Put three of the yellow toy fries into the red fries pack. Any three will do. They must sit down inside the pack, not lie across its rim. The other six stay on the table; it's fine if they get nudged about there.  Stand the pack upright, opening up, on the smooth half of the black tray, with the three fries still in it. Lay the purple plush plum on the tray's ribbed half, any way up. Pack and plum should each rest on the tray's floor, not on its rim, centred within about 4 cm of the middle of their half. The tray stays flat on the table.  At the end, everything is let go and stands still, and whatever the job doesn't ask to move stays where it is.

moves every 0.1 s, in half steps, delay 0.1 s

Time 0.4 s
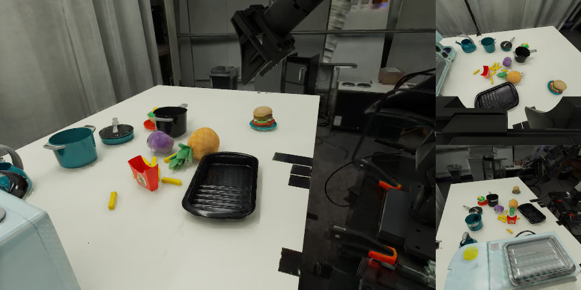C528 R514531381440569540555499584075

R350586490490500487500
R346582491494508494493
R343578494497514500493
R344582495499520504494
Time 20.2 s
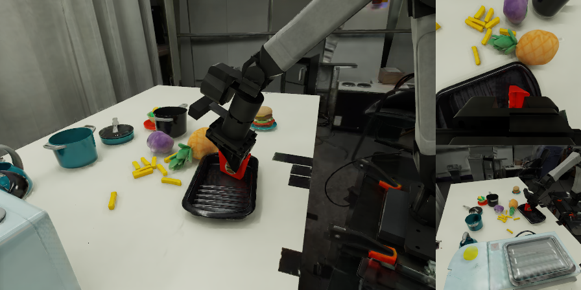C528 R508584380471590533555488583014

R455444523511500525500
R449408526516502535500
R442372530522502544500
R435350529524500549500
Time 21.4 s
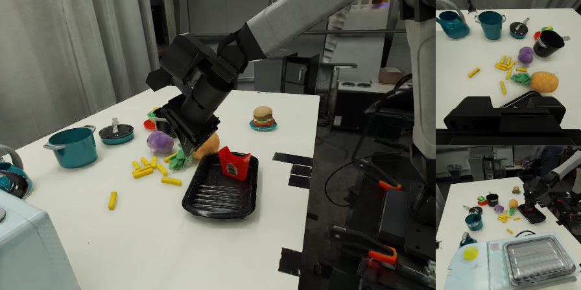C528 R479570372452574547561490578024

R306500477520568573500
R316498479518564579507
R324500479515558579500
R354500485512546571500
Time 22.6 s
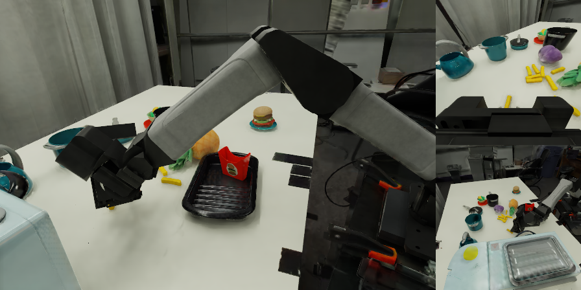C528 R438587362453546575587512547034

R467474499503504520500
R472478497502502518500
R477482497500502514500
R486488497500500508500
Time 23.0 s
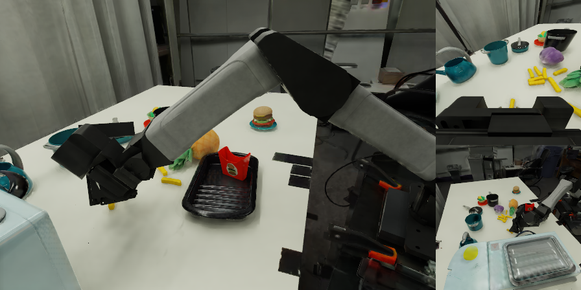C528 R435585362452543576587517546034

R493494499
hold
R503504500
R503504500
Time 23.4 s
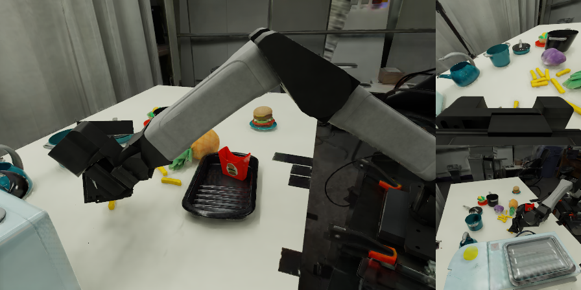C528 R434583362450541576587520546034

R503504500
R503504500
R503504500
R503506500
R503504500
R503504500
R503504500
R503504500
R503504500
R503504500
R503504500
R503504500
R507516499501500496500
R510528499500500494500
R511538497500500492500
R511544497500500492500
R510542499500500492500
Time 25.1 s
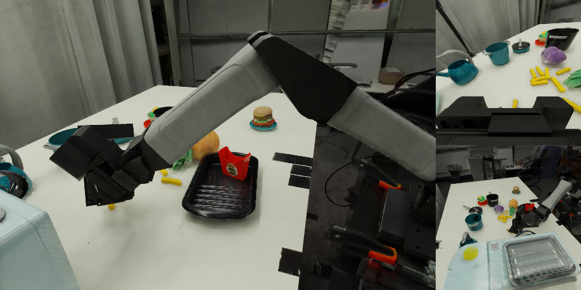C528 R434586362451542576587519546034

R508536497501500493500
R506526497
R503518497
R503516497
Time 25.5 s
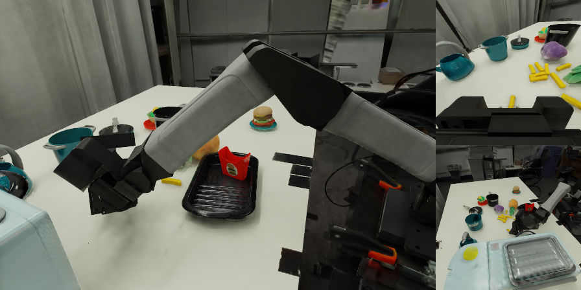C528 R435590362452543577588516545034

R503514497
R503514497500500497467
R503514497500500497467
R501512496500498497481
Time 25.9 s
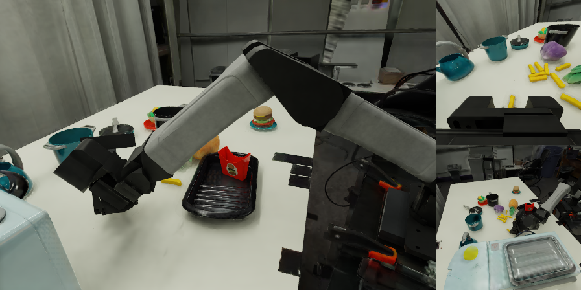C528 R435591362453543577588516545014

R500510497499498499491
R496490496499498501491
R491470497497498506491
R493424501499500513491
R492378506497500520492
R523340520497500517492
R555302532497498514492
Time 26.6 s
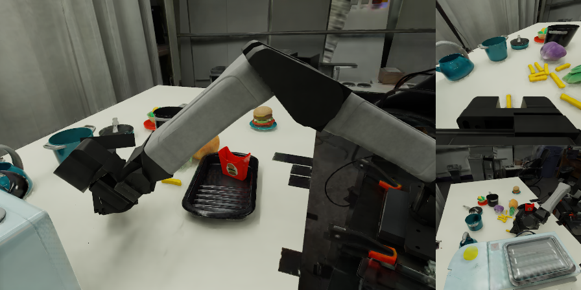C528 R436590362452543577588516545009

R594298547494488492492
R616318559493476473492
R638366568488464449492
R657418565484456431492
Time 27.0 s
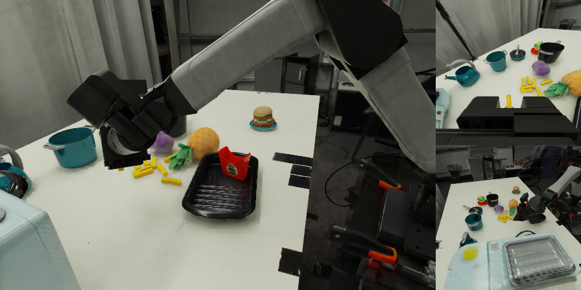C528 R446565366449547572585514551009

R666458548477448421492
R674478531468442418492
R683480526458440422492
R685466526451442432492
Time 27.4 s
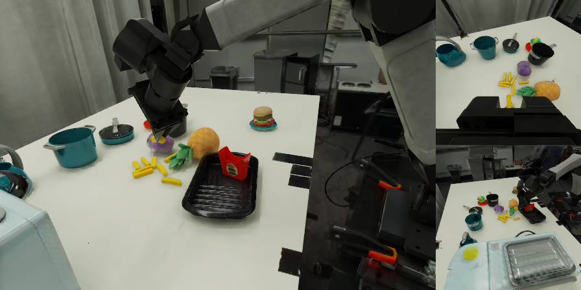C528 R468561376458572555574492567009

R677454526449454447492
R668452520447462459492
R643464509455474469492
R619478499460482478492
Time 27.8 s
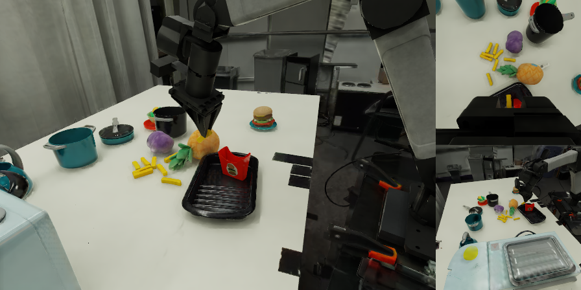C528 R490562384475592531560490579009

R579482491473488485492
R548488491483492492492
R527486490491494497492
R517486494
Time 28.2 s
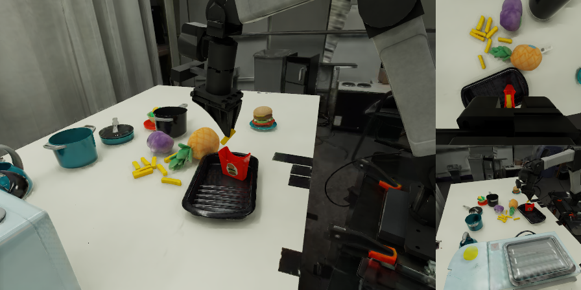C528 R504564384486598513555497583009

R514484497
R516484498
R516484498
R516484498
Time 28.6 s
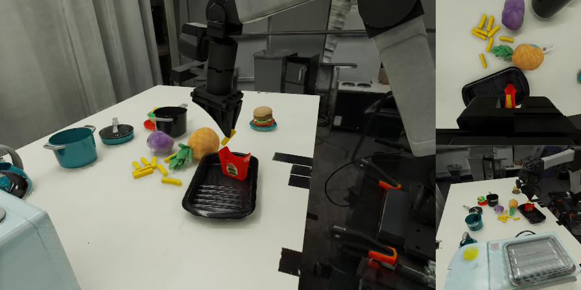C528 R504564384485598512554498584009

R513484499
R511486500
R510486501
R507486501
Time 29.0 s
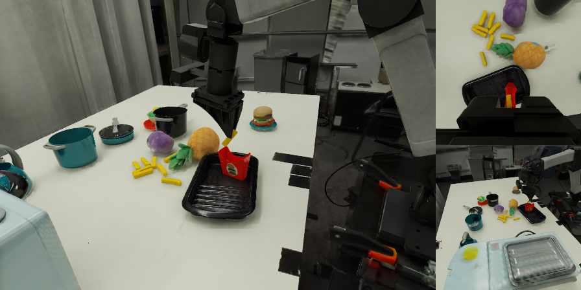C528 R505564383486599511553498585009

R501484501
R499488501
R499496501
hold
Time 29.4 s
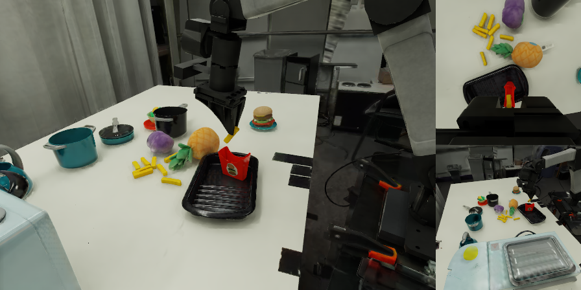C528 R506562383485598511554498584009

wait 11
R500520503496502496492
R501540504493502490492
R503562503490502485492
R506582500486502480492
R506586497486502480492
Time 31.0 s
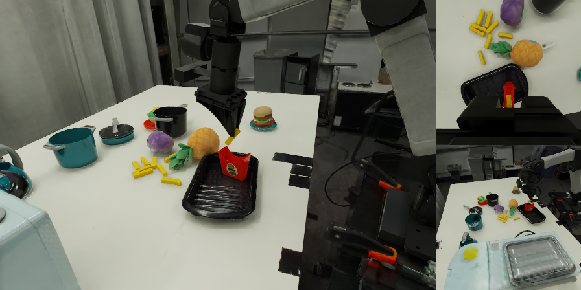C528 R507565384488599510554498584009

R504576499487502482492
R503558497491502486492
R500550497491500489492
R499536499494500492492
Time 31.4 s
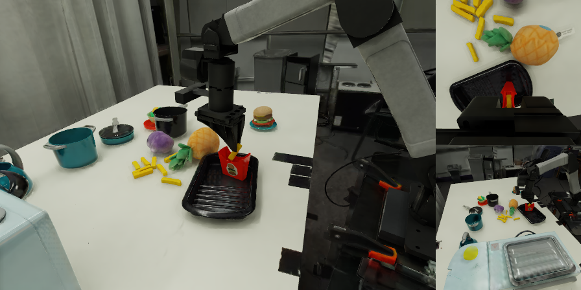C528 R508574383496600505554498584009

R497526500497500494492
R496520499496500496514
R494520500497500497511
R494520500497500497510
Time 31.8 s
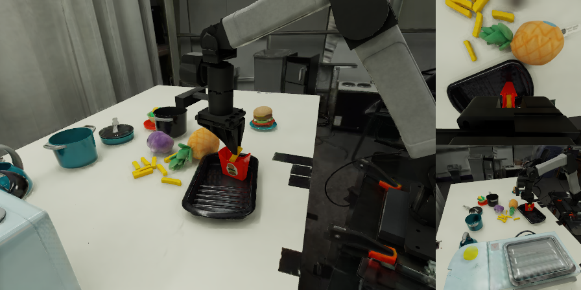C528 R509575383497600504554498584016

R494520500497500497495
R496518501
R493510501
R492500503
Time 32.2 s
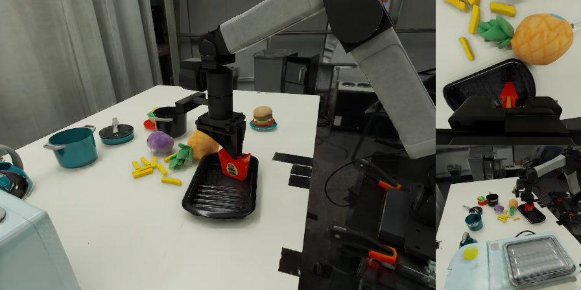C528 R509578383500600502554498584018

R492494503
R493494504
R494496503
R496496501
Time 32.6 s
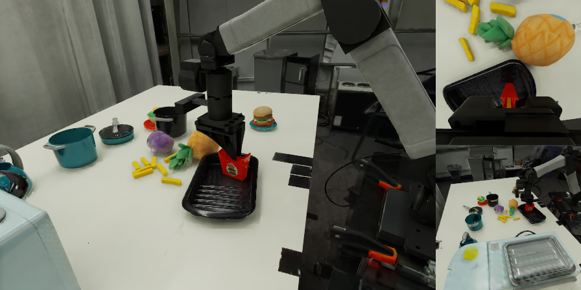C528 R509578383500600502554499584018

R496496501
hold
hold
hold
hold
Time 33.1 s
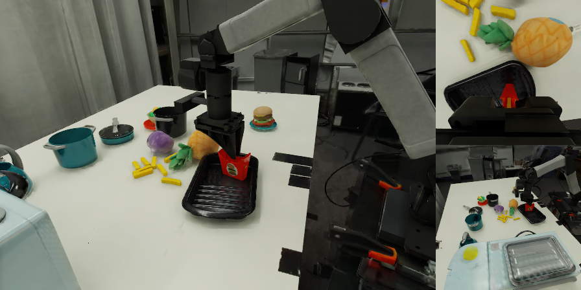C528 R508578383499600502554499584018

hold
R497482500504500504500
R494462503507500510500
R473440510511498517500
R451420516517496525500
R405416525526494534500
R374424528530492538500
R349450525544496538500
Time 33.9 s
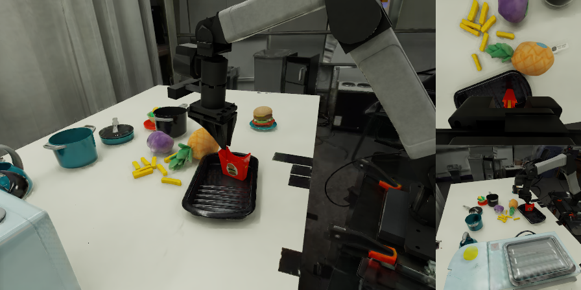C528 R500570387488599509553499585018

R338488528554502536500
R345530532560518531500
R348544541564528535500
R346540551565540545506
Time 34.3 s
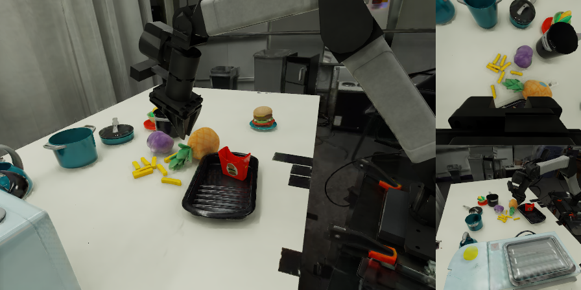C528 R475567389468589531552489585018

R341526559567546555506
R350528558557548556505
R362532552550546555500
R393534543537538545500
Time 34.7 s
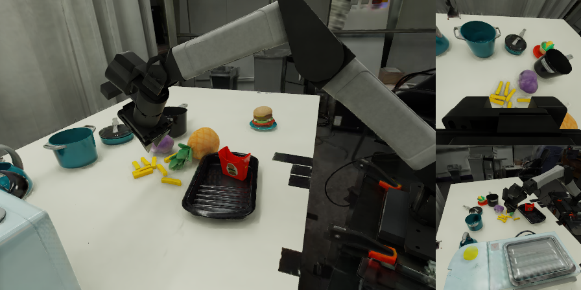C528 R451576394458569559567480571025

R420532533529532537500
R452524523519522524500
R475520514511516514500
R490510507507510507500
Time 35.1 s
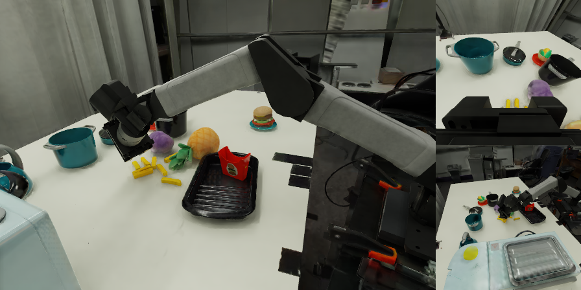C528 R439583399456554572578483560025

R494504503506508506500
R497504500504506504500
R499506499503506503500
R500508497504506501500
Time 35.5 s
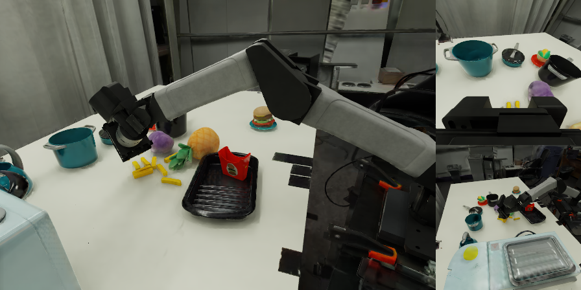C528 R438583399456552573579484559025

R500508497503506500500
R500508497
R501510496
R503508497
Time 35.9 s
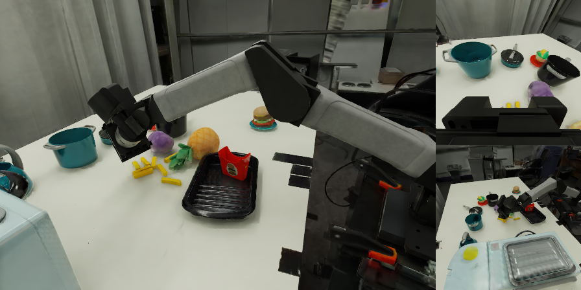C528 R438583400457551575581484557025

R503504500
R503504500
R503504500
R503504500
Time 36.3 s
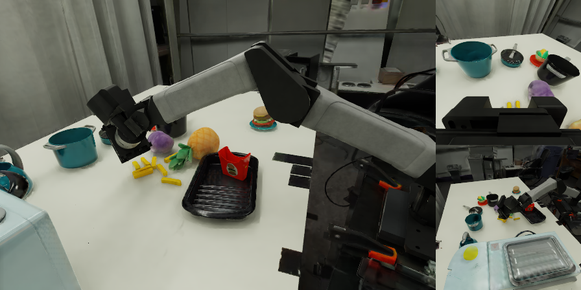C528 R438583399458551575581484556025

R503504500
R503504500
R503504500
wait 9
R506514497499498496500
R510526496497498494500
R510536496497498492500
R510542496497498492500
R507540496499498493500
R506538497499498493500
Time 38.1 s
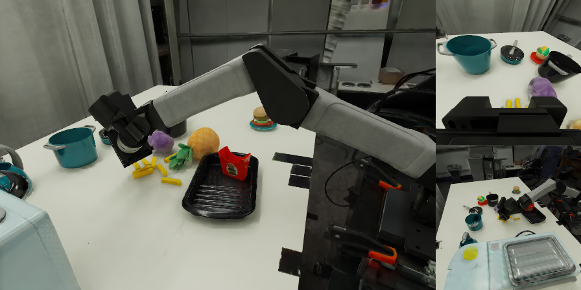C528 R439587399459552575581482556025

R503530497
R503526497
R500516497
R499512499
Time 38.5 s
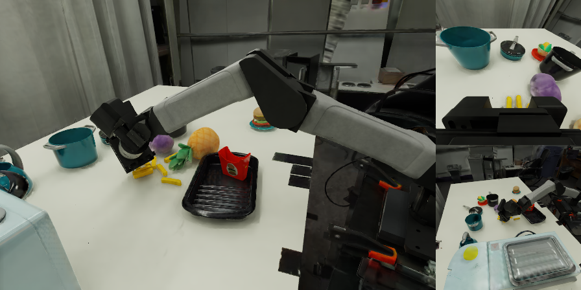C528 R440591399461554575580481556025

R499512499499498499475
R499512499499498499475
R499510499499498499488
R499510499499498499491
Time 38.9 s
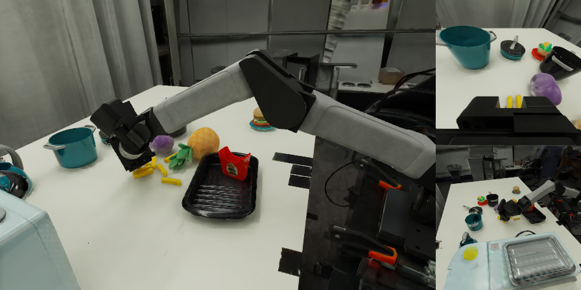C528 R440591399461554575580480556009

R496490499500498503491
R493470501501498507491
R487426501503498514491
R484382502504498521491
R499336490504496521491
R513288479503492523491
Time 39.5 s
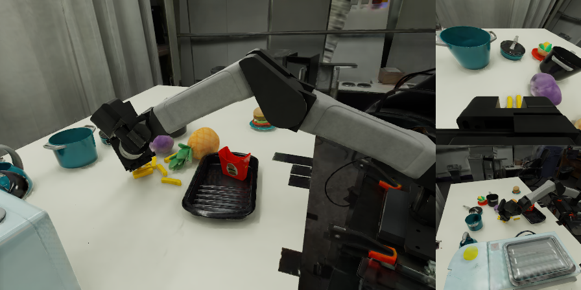C528 R440591399460553575580481556009

R545268463497482511491
R573274449489474500491
R611322438477466480491
R640380435469460463491
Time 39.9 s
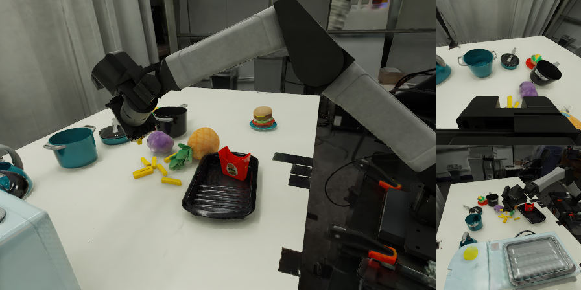C528 R447565394454555570577485562009

R668440441459458448491
R689478451450460440491
R703496468443468438491
R709498470439476442491
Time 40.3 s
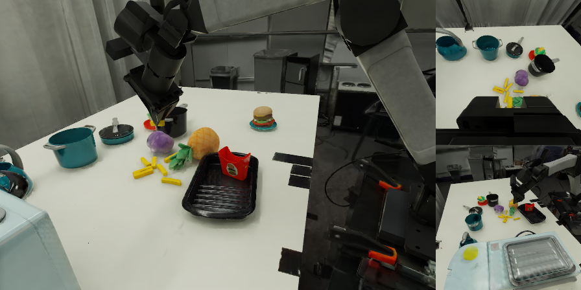C528 R466555386456575549561485578009

R696500472440484449491
R682500472442490457491
R648504475452496466491
R620508478460500472491
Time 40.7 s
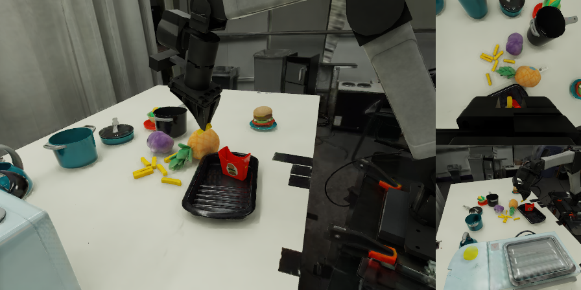C528 R490560387475593526556492583009

R582504480473500482491
R549502481482498487491
R530496484490496493491
R521494490493496496491
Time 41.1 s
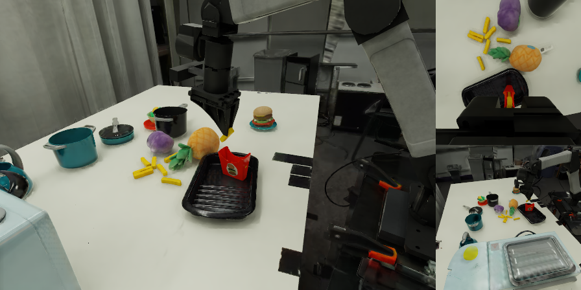C528 R503564386488599510557498582009

R518494493494496497491
R517494494
R518494496
R518494496
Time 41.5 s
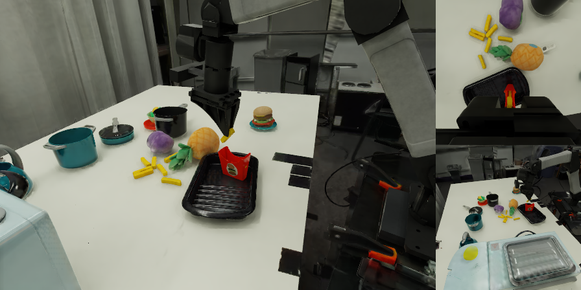C528 R503564385488599509556499583009

R517494497
R511492497
R504490499
R500488500
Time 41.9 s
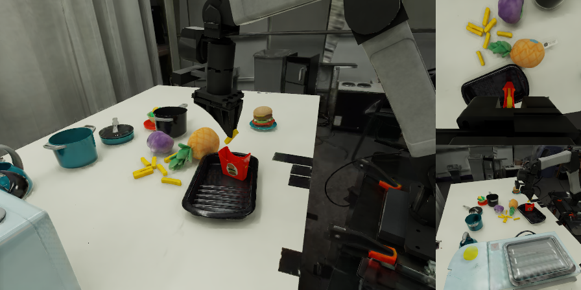C528 R506564385490599507556500583009

R499488501
R499490501
R499490501
R499490501
R499490501
R499490501
R499492501
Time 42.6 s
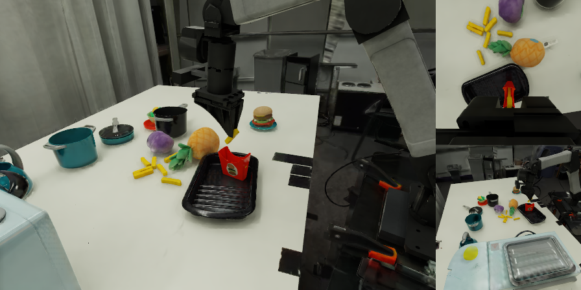C528 R506564384490599507555500583009

R499496501
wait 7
R499520499499502496492
R499538499496500490492
R500558497491500486492
R503578494489500480492
